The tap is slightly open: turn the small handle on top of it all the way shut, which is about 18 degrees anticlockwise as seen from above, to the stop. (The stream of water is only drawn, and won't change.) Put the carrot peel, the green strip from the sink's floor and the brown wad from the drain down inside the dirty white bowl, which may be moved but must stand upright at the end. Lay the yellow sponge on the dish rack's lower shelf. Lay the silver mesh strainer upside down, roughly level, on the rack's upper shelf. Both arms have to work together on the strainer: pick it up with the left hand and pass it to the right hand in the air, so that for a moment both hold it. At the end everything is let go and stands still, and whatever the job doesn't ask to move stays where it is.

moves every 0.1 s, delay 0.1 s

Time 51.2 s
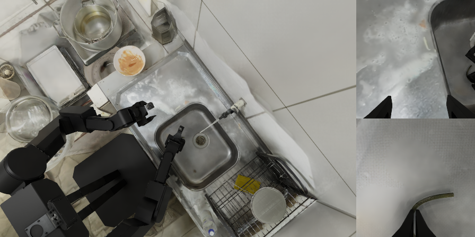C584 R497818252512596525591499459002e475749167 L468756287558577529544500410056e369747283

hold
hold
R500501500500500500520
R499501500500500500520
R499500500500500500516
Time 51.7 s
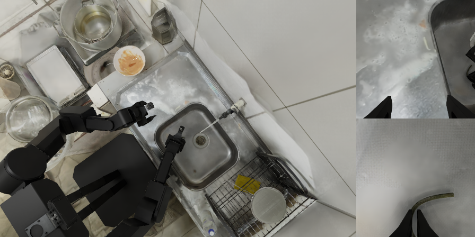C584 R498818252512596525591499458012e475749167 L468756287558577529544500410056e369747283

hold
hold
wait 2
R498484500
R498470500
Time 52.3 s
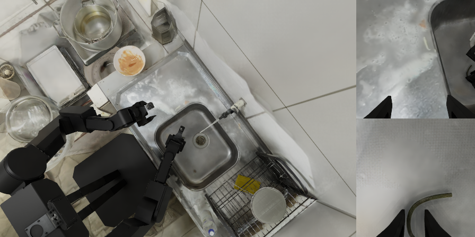C584 R498817252512597523591499458020e475749166 L468756287558577529544500410056e369747283

R506454494506502497500 L508507488499500503500
R516452478508506494500 L516515477498499505500e525503494
R527456459511510492500 L531525461496500507488e543507484
R529459453513512490500 L539530452495500509488
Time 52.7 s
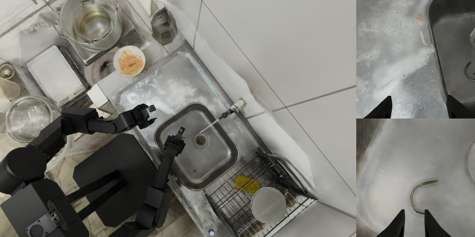C584 R499801249516594530588500453020e476751158 L470760282553580528546501411053e374748281

R529457451514513489500 L541533449494499510486
R527456453514513489500 L539535450494499511493
R526453454515510488506 L535539457495498511490
R525452454516507488506 L532543461496498510495
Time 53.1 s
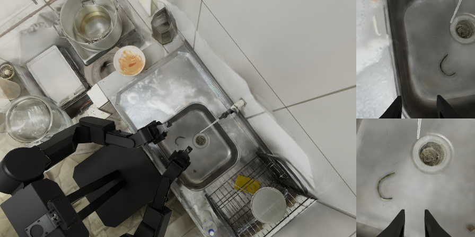C584 R509786232534584542578499438021e474753137 L484772263543588522547499412034e392752270

R522449452517503487517e488494440 L522550473498499508500
R519447453518499486515e488489438 L514555483498499507500e517502480
R514446455518495485526 L506558491498499507500e510502486
R514445456516493483519 L504556495500500506500
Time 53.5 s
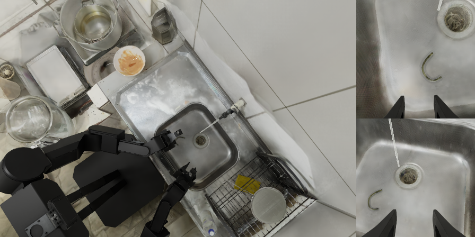C584 R517766217548563562577503437042e470751116 L492790255537591520549499413030e401753261

R512456463512495486519 L506545494498500504500
R508468472508496490510 L507537495498500504500
R502485486504497495506 L503523497498499503500
R502494490 L500512496499499503500
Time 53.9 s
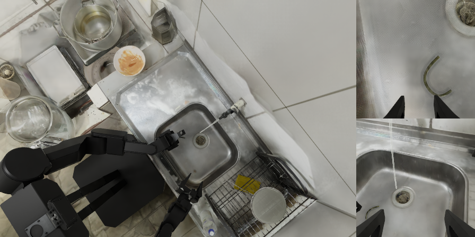C584 R521751206551543575582502443063e468743100 L495805255534592520548501412030e404753257

R500498496 L501503494
R500498496 L502502493
R500499496 L502502493
R500498496 L502502493
R501499496 L502502495
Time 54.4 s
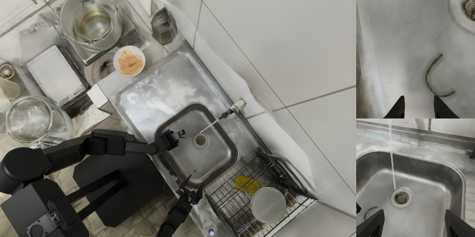C584 R521751205551542575582501443064e468742098 L494806255533592520549501413030e404753257

R501499497 L501501498
hold
hold
hold
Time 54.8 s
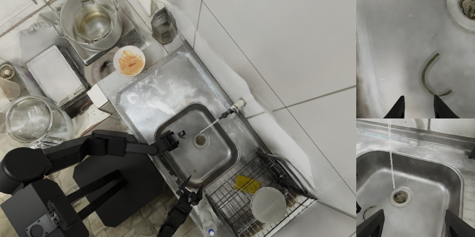C584 R521751205551542575582500443064e468742097 L495807254532593519549501413030e405753255

hold
L505513499
L509526499
L507530499
L507524505
L507513508
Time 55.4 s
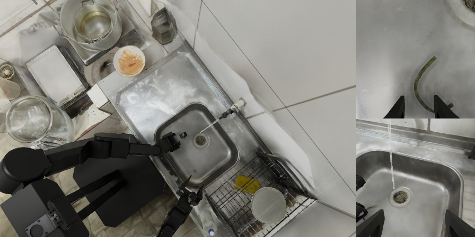C584 R521751204551542575582500443064e468742097 L497816252533593519548501412030e408753252

L504506506
L502504504
L500505503e505495506
L500505503e506494507
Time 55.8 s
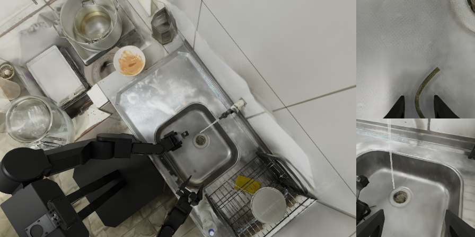C584 R521751204551542575582500443064e468742097 L499818253533593519549500413030e411752252

L498506505
L496506506
L495506506
L495506506
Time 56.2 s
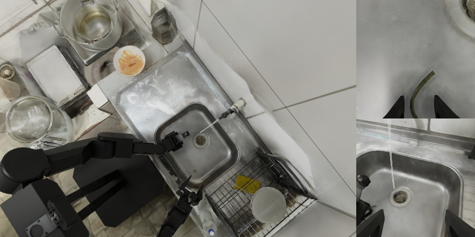C584 R521751204551542575582500443064e468742097 L501818253534592518549500413030e413750253

L495506506
L495506506
L495506506
L495506506
L495506506
L495506506
L495506507
L494506507
L495506507
L495506506
L495504505
L495502506
L496502505500500501491
L497501504500500501491
L497501504500500501483
L497501504501500501486
L497502504501500500489
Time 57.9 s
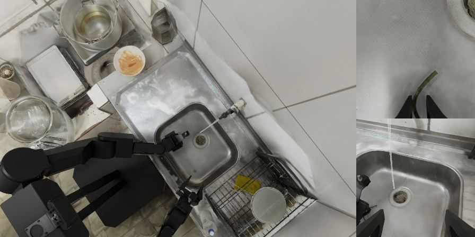C584 R521751204551542575582500443064e468742097 L500818253533593518549500413010e413750253

L498501504
L497501504
L498501505
L498499505
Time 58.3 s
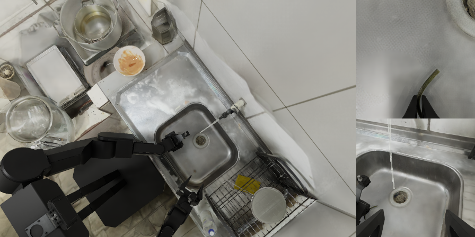C584 R521751204551542575582500443064e468742097 L500818253533593519549500413005e413750253

L498497504
L498492504
L500487502
L504488500e500497507
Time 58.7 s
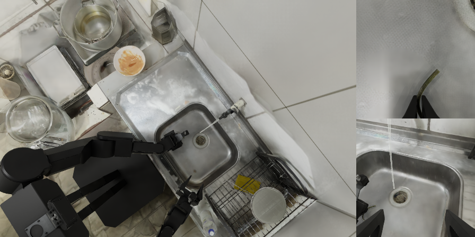C584 R521751204551542575582500443064e468742097 L499817254531593518549501413005e412750254

L506491497e503497504
L505494499
L507491502
L507491502
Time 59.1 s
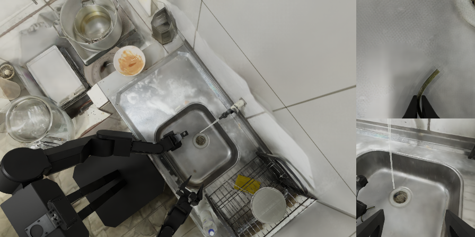C584 R521751204551542575582500443064e468742097 L498817253531594518549501413005e411750255

L507491501
L506493501
L504496501
L502498500
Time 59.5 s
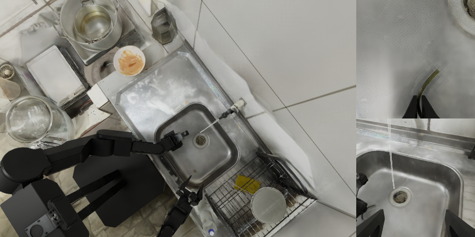C584 R521751204551542575582500443064e468742097 L499815253532593518549500413005e412750255

hold
hold
L500484500
L499470501
L499451506501501496496
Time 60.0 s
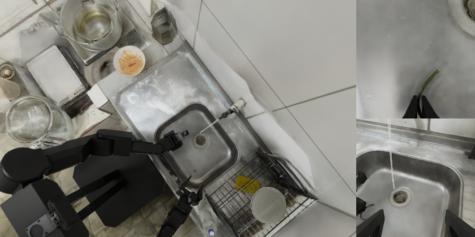C584 R521751204551542575582500443064e468742097 L499812254531593518549501413005e411750257

L496441511502501495496
L493436519503501492496
L491437522504500491496
L484444530504497492496
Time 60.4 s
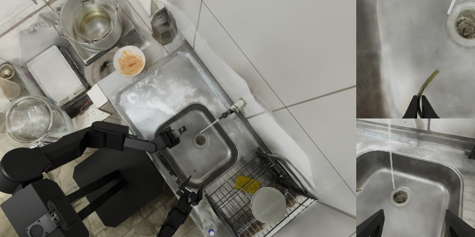C584 R521751204551542575582500443064e468742097 L495790260535591521551501414005e405748267

L481450535504495492496
L477455541505493492496
L475458544505492492496
L474464547503493494496
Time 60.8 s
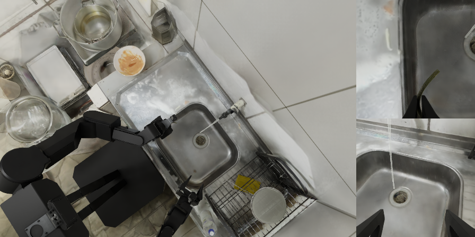C584 R521751204551542575582500443064e468742097 L487772275541586531558501418005e396744278

L472469550502494495496
L469478555501495497496
L466487554500497499496e460480531
L464495555499498501496e458479528
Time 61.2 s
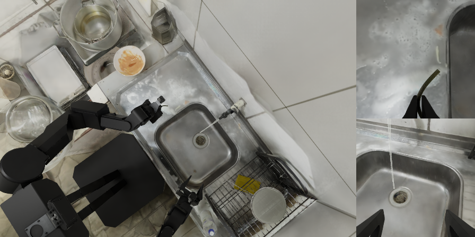C584 R521751204551542575582500443064e468742097 L475761295544583536564500423005e383739289

L463498558499499503496
L464499558498498502497
L462505558498498503497
L458510561498496505497
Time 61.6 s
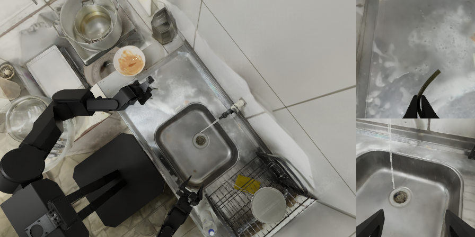C584 R521751204551542575582500443064e468742097 L464757316545582534562499421004e368730299

L454515561497495507497
L455516559496496506497
L455515560496496505497
L454516561496495506497
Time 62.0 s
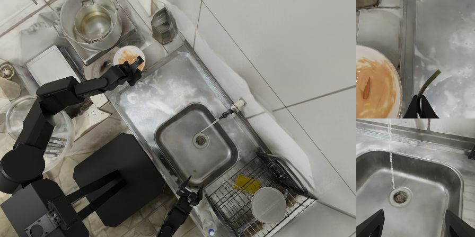C584 R521751204551542575582500443064e468742097 L451757337542585533561500421004e356722303

L455517561496495506497
L466527547495495506497
L475533535495494505497
L486543516494497505497
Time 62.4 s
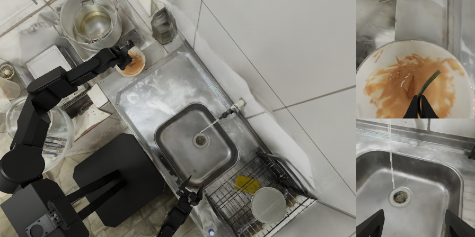C584 R521751204551542575582500443064e468742097 L438763357536588531563502422004e351717306

L491549505494497506497
L500547497494498505497
L503542494494499504497
L500525499496499503497
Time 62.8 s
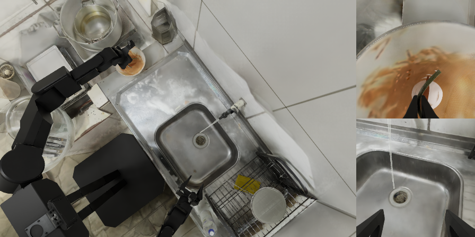C584 R521751204551542575582500443064e468742097 L435777359530592526564501423004e355718305

L498513500498499502497
L499506500e503506497
L500506499e503507497
L502508496
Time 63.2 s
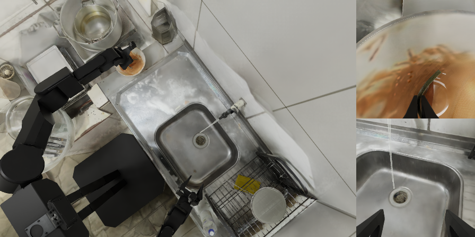C584 R521751204551542575582500443064e468742097 L435779361529592527564502423004e357720305

L500511494497499501497
L499508496
L499505498
L498504499
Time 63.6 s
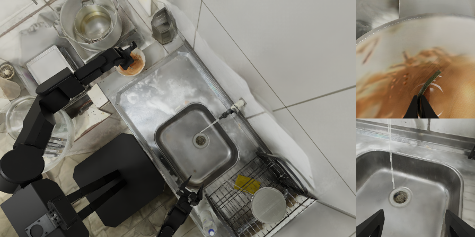C584 R521751204551542575582500443064e468742097 L435781360529592525565501424004e358720305

L499502499
L499502499
L499502499
L499502499
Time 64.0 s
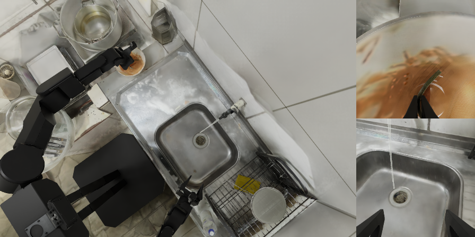C584 R521751204551542575582500443064e468742097 L435781360529593525565501424004e358721305

L499502499
hold
hold
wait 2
R501511512495502504490 L500500500500500500517
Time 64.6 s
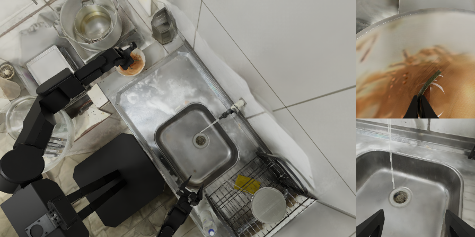C584 R521751204551542575582500443064e468742098 L435781360528593525565500424004e358721304

R501522523490504508490 L500500500500500500517
R500530545488505512476 L499485499502500498514
R500540554486506515483 L499470499503500497500
R500546558484506517474 L501451497505502495500
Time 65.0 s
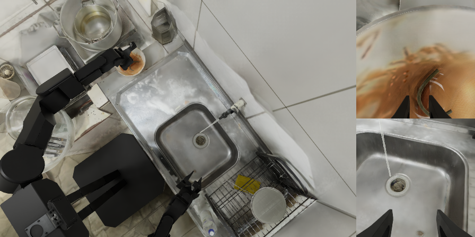C584 R522760212550560562578500437041e472746110 L435780358528593524566500424020e357721304

R501549555482506517484 L500435501507502493500
R502549554483506515479 L507443484508504492505
R503551550484506514489 L517458463507506493505
R504552539488504511488 L527478443505509495509
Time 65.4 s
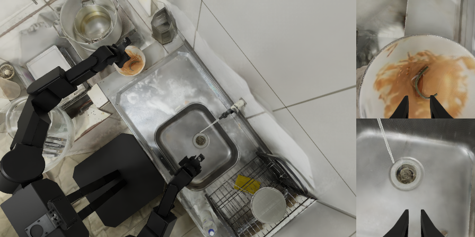C584 R523777231540582541571501430008e478750138 L435762356535588531566500425023e350718304

R506552529491503507500 L532486437505510494507
R508554518494502504500 L535491432503510494510e508524487
R507553516496500503500 L535494430503511495507e513526486
R505545513497500503500 L536492431502510493510
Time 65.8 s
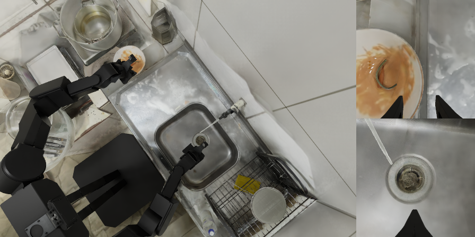C584 R527796241536587533568500427000e479750154 L445759335542585532560501420035e350725301

R505536511497500502500 L532490435503509494507
R504527512 L531492433503509495510
R502522512 L532493431503510494506
R499513510 L531493432502510494509
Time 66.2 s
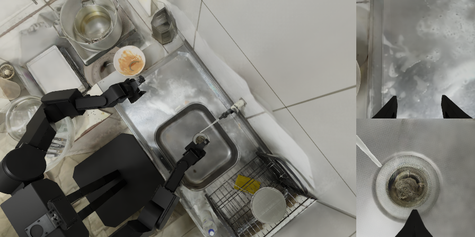C584 R530810243535588532568499427000e479748160 L457758312549581532554501416047e358734296

R497505508 L528493434502509495507
R497499509 L523493448502507495507
R497497510 L518493459501507496500
R497496511 L508493480501503498500
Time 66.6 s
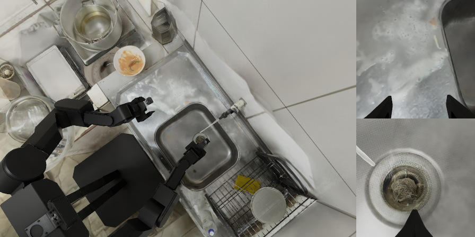C584 R530813243534589530568499427000e479748163 L466758291556578529546500411056e367741290

R496497510 L504493491
R497498508 L503491497502502497500
R498500504 L503491498502502497500
L501492498
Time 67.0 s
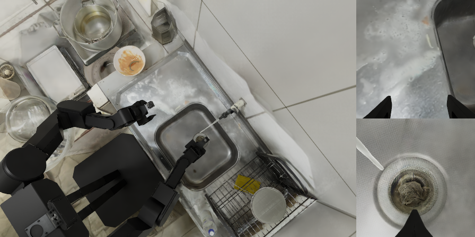C584 R530812245534589531569499427000e480747164 L467758288556578529545500411057e369742289

L501492497
L501494498
L501496501e501495505
L500498501e501495505
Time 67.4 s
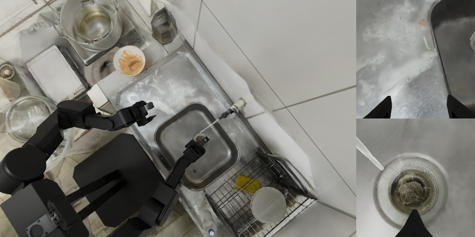C584 R530812245534589531569499427000e480747164 L468757286557577528544500410057e369742289

L500497501
L500495505
L500497504
hold
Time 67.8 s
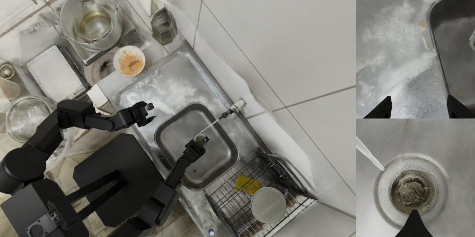C584 R530812245534589531569499427000e480747164 L468757286558576529544501410057e369741290

hold
hold
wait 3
R499507503502499499500
R499514507503498498500
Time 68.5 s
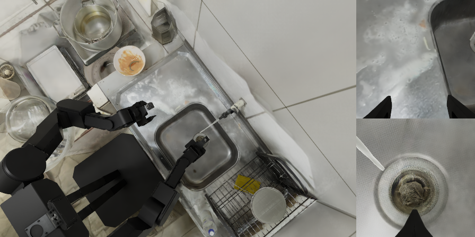C584 R530812246534588532569500428000e480747165 L468756287558576529544500410057e369741290

R499519505501498500500
R501518503499498501500
R504514501
R504513500
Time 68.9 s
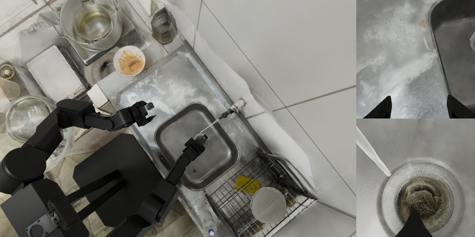C584 R530817249534587536571501430000e480746169 L468756287558576529544500410057e369741290

R501512499
R500510497
R501506497
R501504498
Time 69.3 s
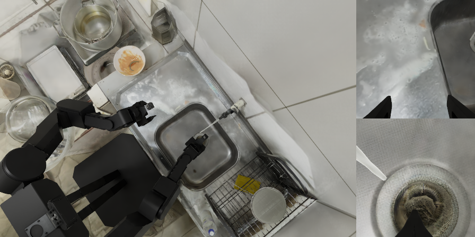C584 R531821250534587535572500430000e480743173 L468756287558576529544500410057e369741290

R503502499
R505502501500501500500
R506502501
R506502502499502501500
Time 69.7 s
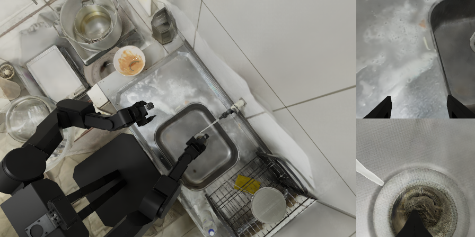C584 R532821251534587535571500430000e481742174 L468756287558576529544500410057e369741290

R504503499
R501502498
R501503492499501500539
R503502488498502499539
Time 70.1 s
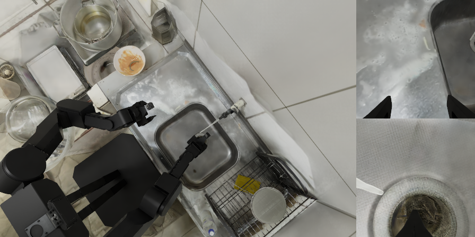C584 R533821252534587534571500429004e482740177 L468756287558576529544500410057e369741290

R504500489499496499531
R501501490500489499511
R501502493501490499500
R501502499502493498500
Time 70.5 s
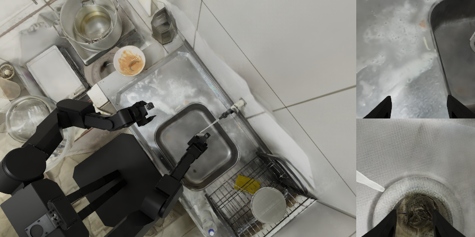C584 R533819251532587537576500435038e483740175 L468756287558576529544500410057e369741290

R501503498501496499500
R500504495
R499505494
R500504494
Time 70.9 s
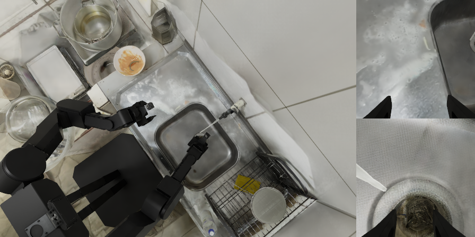C584 R534819252531586541579501438038e484740174 L468756287558576529544500410057e369741290

R500504495
R499504494
R500503495
R500502497
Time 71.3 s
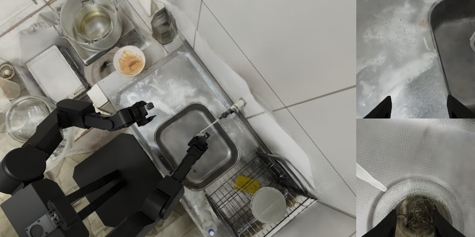C584 R534819252531586541579501439038e484740174 L468756287558576529544500410057e369741290

R500502497
R500501498
R500502498
R500502497
R500501498
R500502498
R500502498
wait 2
R502502497
R503503495499501500500
R503503496499501500494
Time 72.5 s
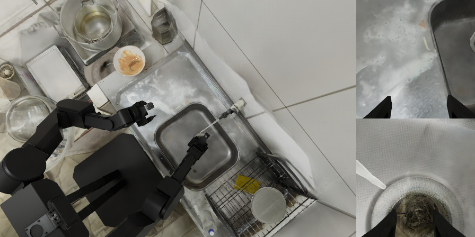C584 R534820251531586541580500439038e484740174 L468756287558576529544500410057e369741290

R503503498499501500494
R503502499500501500495
R502500503
R502501502
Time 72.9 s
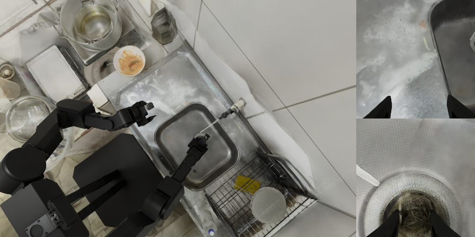C584 R534821250531586541579500439032e484740174 L468756287558576529544500410057e369741290

R502503500
R502503501
R502503501
R501503500
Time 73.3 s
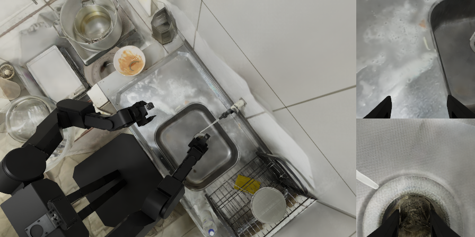C584 R534822251531586541580501439032e485738175 L468756287558576529544500410057e369741290

R501502500
R502502500
R502502500
R501502499
